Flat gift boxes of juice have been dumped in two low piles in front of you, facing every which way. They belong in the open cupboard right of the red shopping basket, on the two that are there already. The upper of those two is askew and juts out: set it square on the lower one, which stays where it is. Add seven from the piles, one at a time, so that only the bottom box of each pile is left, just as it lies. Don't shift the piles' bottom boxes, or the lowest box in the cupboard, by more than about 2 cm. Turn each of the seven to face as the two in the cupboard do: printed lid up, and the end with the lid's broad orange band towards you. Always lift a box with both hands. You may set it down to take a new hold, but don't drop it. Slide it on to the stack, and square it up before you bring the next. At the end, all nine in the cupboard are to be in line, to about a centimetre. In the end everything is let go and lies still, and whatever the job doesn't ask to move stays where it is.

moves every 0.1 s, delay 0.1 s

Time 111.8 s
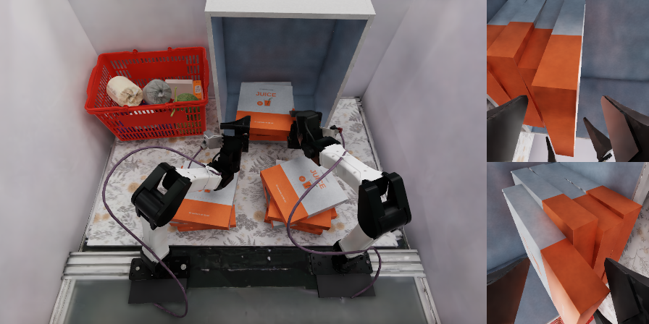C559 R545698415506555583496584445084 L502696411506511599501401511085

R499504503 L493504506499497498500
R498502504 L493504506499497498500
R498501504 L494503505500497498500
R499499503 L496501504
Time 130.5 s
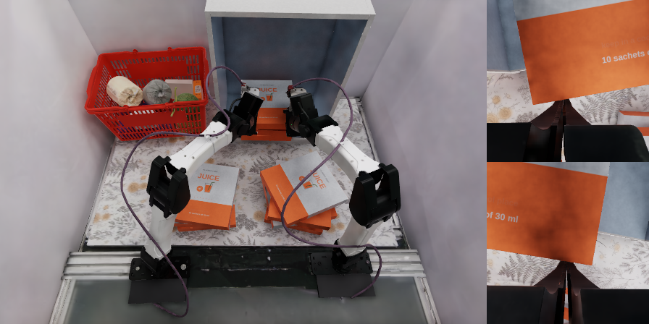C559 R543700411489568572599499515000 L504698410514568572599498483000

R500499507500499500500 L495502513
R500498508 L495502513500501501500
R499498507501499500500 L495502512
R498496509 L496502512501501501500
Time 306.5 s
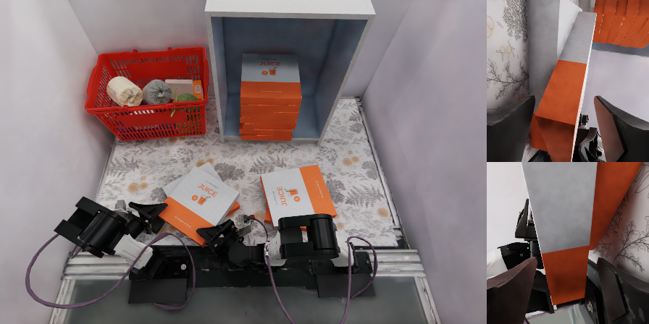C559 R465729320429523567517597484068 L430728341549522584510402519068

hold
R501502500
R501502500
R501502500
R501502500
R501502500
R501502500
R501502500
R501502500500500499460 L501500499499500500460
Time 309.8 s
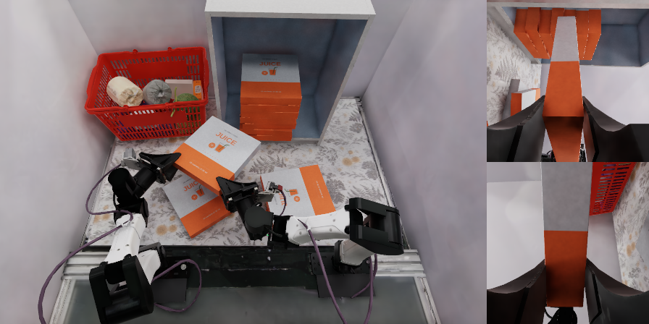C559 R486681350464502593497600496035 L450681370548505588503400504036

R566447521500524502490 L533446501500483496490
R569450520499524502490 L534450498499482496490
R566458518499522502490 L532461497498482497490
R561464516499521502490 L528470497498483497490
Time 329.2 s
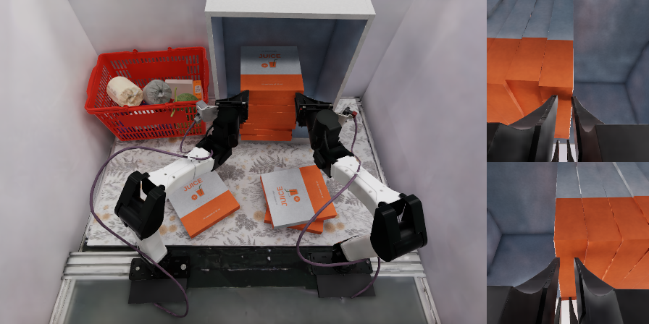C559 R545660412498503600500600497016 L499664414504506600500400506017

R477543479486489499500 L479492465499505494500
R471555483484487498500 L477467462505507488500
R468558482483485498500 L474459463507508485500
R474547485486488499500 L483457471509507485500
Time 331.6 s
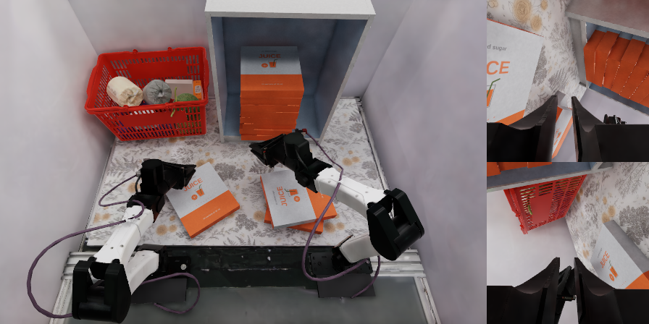C559 R507695385443541571526591468016 L453708371525553581515415551017

R476534482492487493500 L495488481508512499500
R476535482491486492500 L494491480508513499500
R472539480491485491500 L487495477507513500500
R477536482492487492500 L492491483508511500500
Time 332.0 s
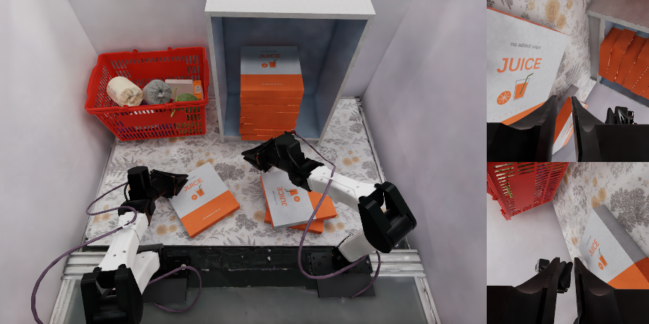C559 R499701381436548560535588468016 L444714363530558576516419556017

R479539480492487491500 L493491484508514502500
R479540479492486491500 L490493484507515503500
R476542479492485490500 L482496483507514503500
R475546477491483490500 L479498483506514505500
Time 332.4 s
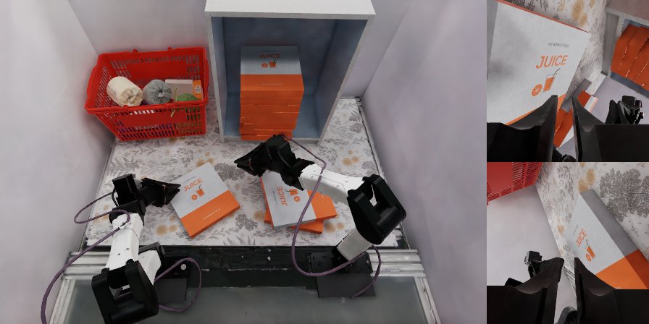C559 R492709377432553551544585469016 L438719355534563570519422560017

R477548477491483489500 L480495484508516506500
R480547478492484489500 L479493487510516508500
R485540480493487491500 L483487494512515508500
R493538482494491493500 L492493500513512508500
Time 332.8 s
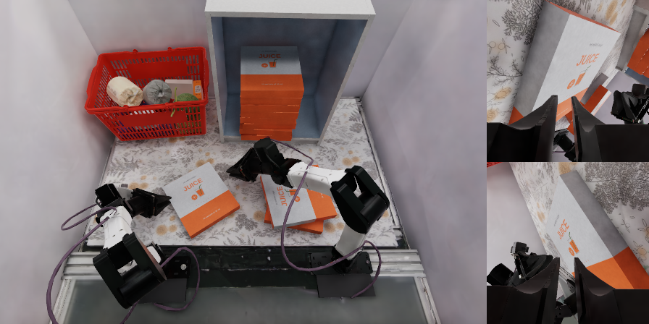C559 R486718373430560538554580472016 L430725347540567562523427564017

R499537485495494495500 L499497506514510508500
R502534488496496496500 L500497510515507507500
R502537489496497496500 L499501511514504505500
R503539488495498496500 L497499514514503505500
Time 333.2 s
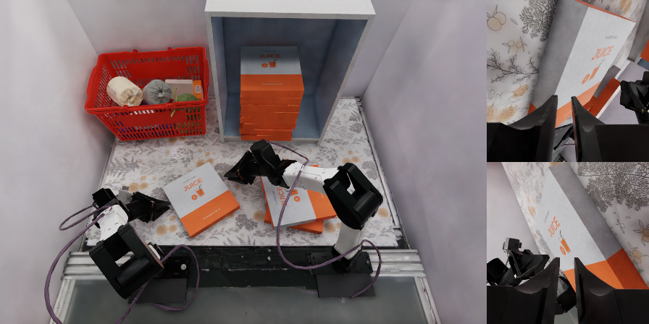C559 R485722372429561536555579474016 L432729344543567560528427562017

R503537488495498496500 L495496517514502506500
R503532491496498497500 L493492519514502506500
R502526494497499497500 L492489520513501506500
R502523497497499498500 L493488519513501505500
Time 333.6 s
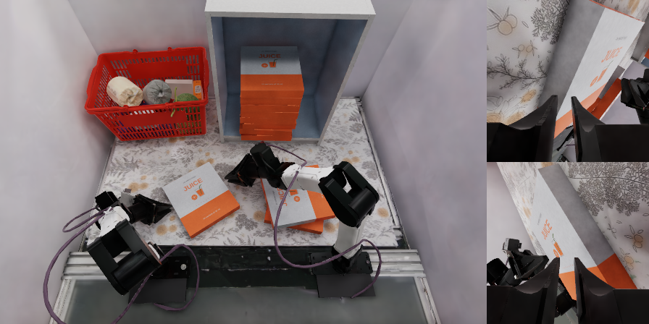C559 R485725372429561536555580474016 L432732344543567560529426561017

R502523499497500498500 L493487519512501504500
R502523500497500498500 L494487518512501504500
R502523498497500497500 L494487518512501504500
R503521496496500497500 L494485518512501504500
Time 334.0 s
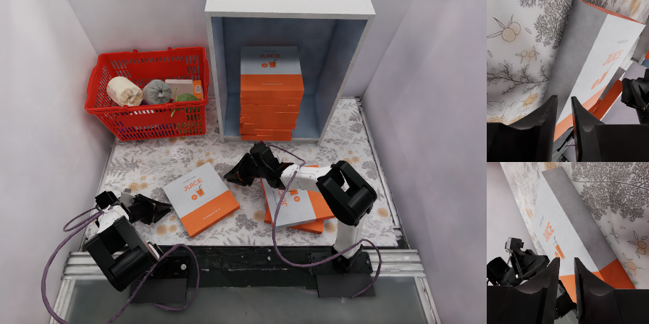C559 R484725373428559537554581476016 L431733345543567560528426561017

R503520496496499497500 L494485518512501504500
R503520495496499497500 L495485517512501504500
R503520495496499497500 L495484517513501505500
R503520495496500497500 L495485516512500505500
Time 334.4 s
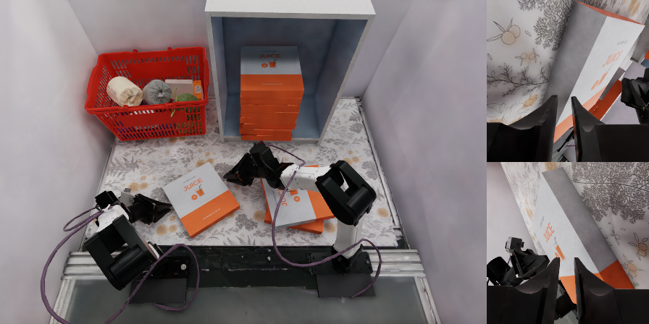C559 R484726373428559537553581476016 L431732346543566562529425560017

R504519495496500497500 L495487514509500504500
R504514496497500497500 L497492509506500502500
R503508496 L499497505
R502505497 L499499503
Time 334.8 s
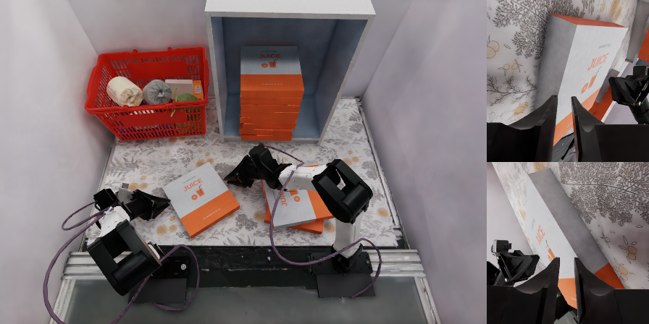C559 R484729372429561535555579474016 L430729349541562567531421553017

R502504497
R502504497
R502502498
hold
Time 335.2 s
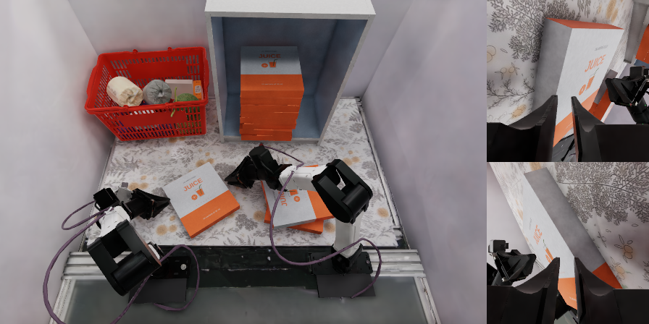C559 R485730372430562535556579473016 L430729350541561568531421552017

hold
hold
hold
hold
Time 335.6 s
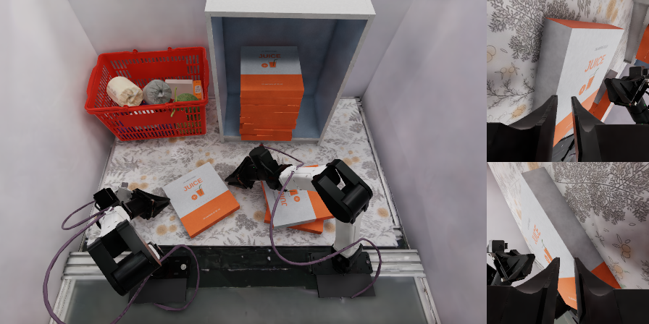C559 R485730372430562535556578473016 L430729350541561568531421552017

hold
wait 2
R500499501
R499498501
R499498501501500501540 L499500499499500500540
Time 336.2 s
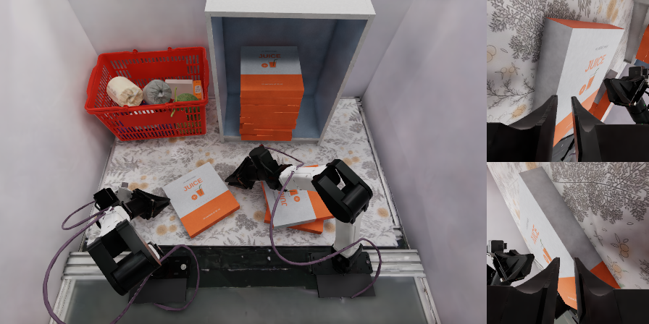C559 R485731372430563534556578473016 L430729349541561568531421553017

R499498501501500501540 L499500499499500500540
R500498501500500501540 L499500499499500500540
R499498501500500501514 L499500500500500501514
R499498501501500501510 L499499500500500501509
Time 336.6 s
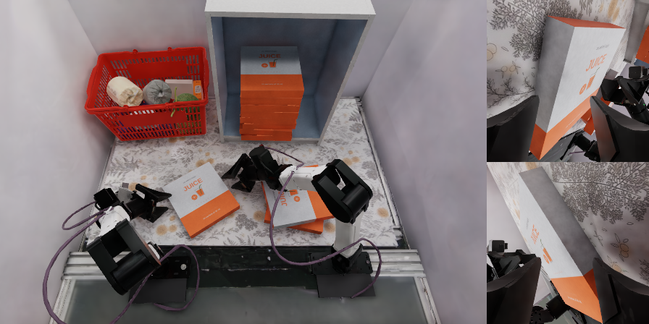C559 R485731372430563534556578473062 L430729349542561567531421553063

hold
hold
L498499501
L498499501
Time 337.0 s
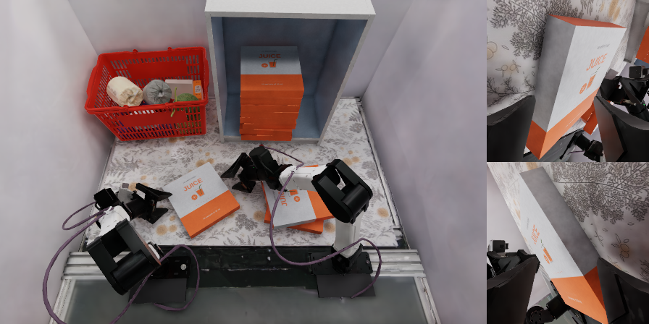C559 R485731372430562535556578473067 L430729349542562567530421554068

R487494498501501502500 L506499507501499503500
R474488495502502503500 L514499512501499503500
R471486489500499505500 L518495512502500500500
R469484483498496507500 L517494508503500495500
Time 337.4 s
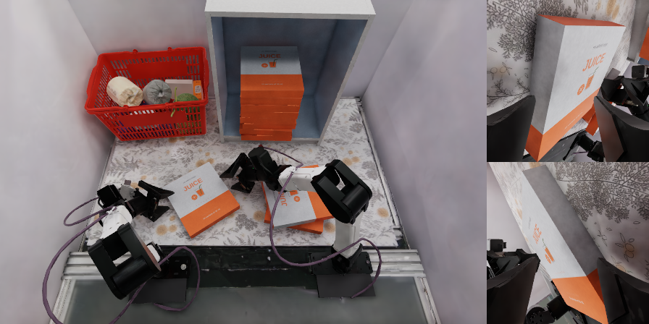C559 R483730370429562535556579474067 L433728351542562566535422551068

R480486482503493504500 L507495507504501492500
R485487476507489501500 L503492510508505491500
R485486469513485499500 L506491510510510489500
R485484463517482498500 L510487511513514487500
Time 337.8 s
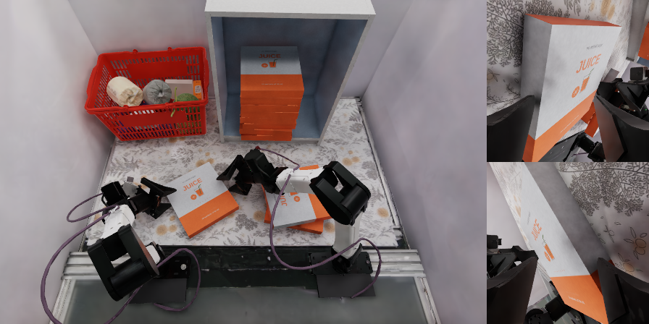C559 R481730368430561537558579479068 L433728353544561566534421551068

R487483461519480497500 L514485510515517487500
R489483462521480496500 L517485509515519487500
R490483464521479496500 L522485507512519486500
R492483464521479496500 L526485505509519485500
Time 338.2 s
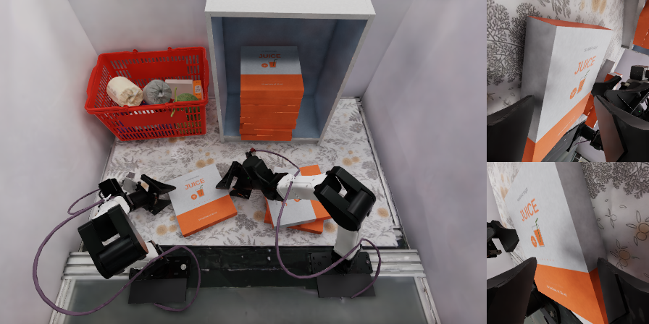C559 R482730360430561537567575502068 L433728357555554564535416541068

R495482462519477499500 L530488509502517488500
R497481459516475501500 L533490512496515491500
R503484464508478502500 L535489514491510497500
R506487469501481503500 L534488515488505503500
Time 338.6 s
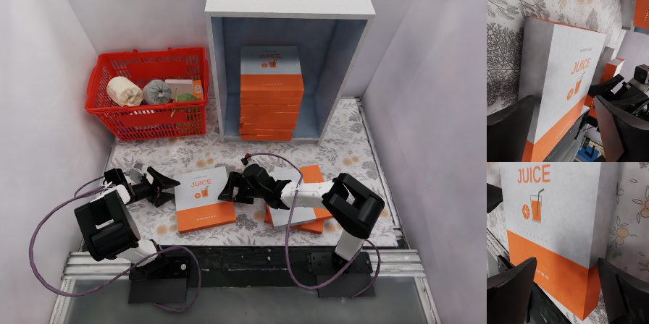C559 R484730353429561534570569522068 L438727362563552558541415533069

R514488482499488501500 L510494508488498505500
R523490493499495499500 L487497501490495505500
R519490498 L480500496492493502500
R517484499499500498500 L483493496496496502500
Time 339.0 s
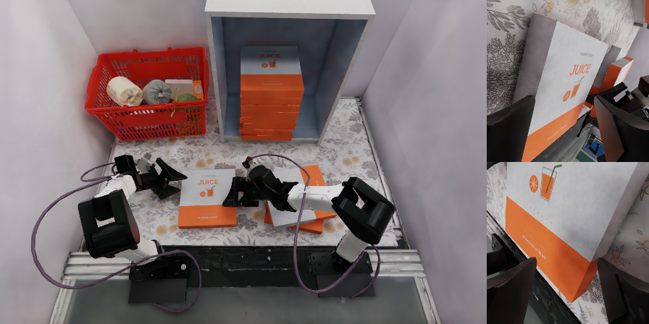C559 R489728348426561528567568529068 L440724366560561552548420537069

R513478498498500499500 L494486495499500502500
R522464494495500500500 L515471495501505498500
R530448493494500502500 L532458495502508495500
R539452494493501501500 L542463495502509495500
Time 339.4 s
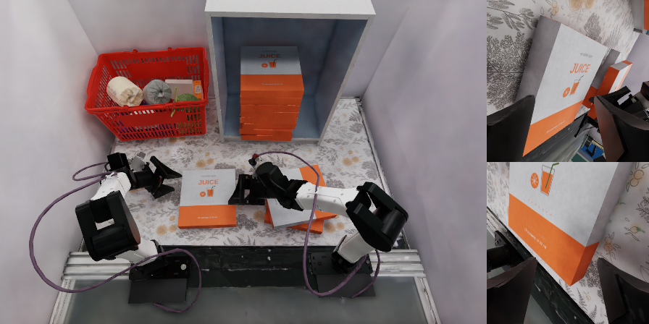C559 R496721348427562528568569525068 L440719365559562551550422537069

R543464493492501499500 L545473495501508495500
R544480490491499497500 L541485496499505495500
R534493489491498495500 L528492498498502496500
R534492491491498496500 L529495499499501496500
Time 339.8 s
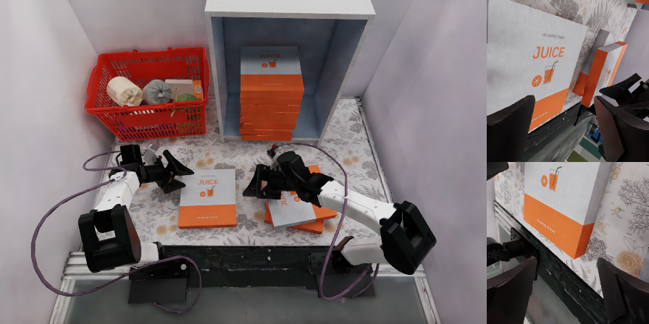C559 R509711350427562529568571519068 L453712364566560545552420530069

R536489493492498497500 L531497499500502496500
R541483495493499499500 L538498498500503496500
R531481497496499500500 L531500498500502496500
R530482495496497500500 L530503500499501496500
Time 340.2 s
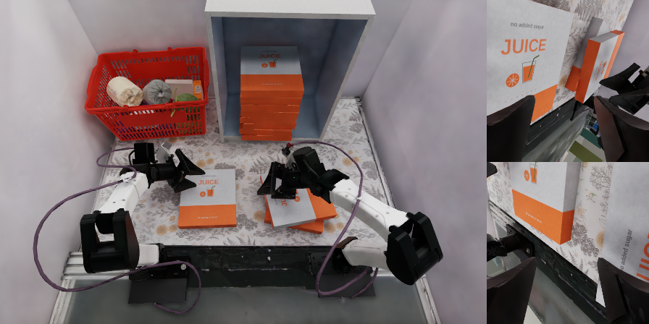C559 R521710351430566528571570511068 L464710363571558540552419527069

R532485494494497500500 L531505502499501496500
R540488496493497500500 L537507502499502496500
R533488495494498500500 L531508501498502496500
R531490493494496500500 L531504506499501496500
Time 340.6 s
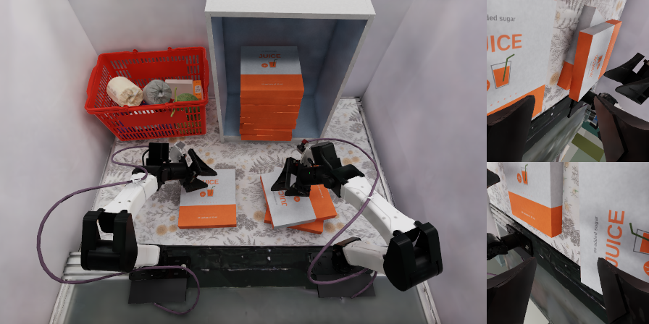C559 R533708353432568527572569504068 L474710362574556536551417523069

R531492493492496500500 L533499509501501496500
R538494496491497500500 L539494511503503496500
R529496497491497500500 L531493511504502496500
R528498494491496501500 L531492513504501495500
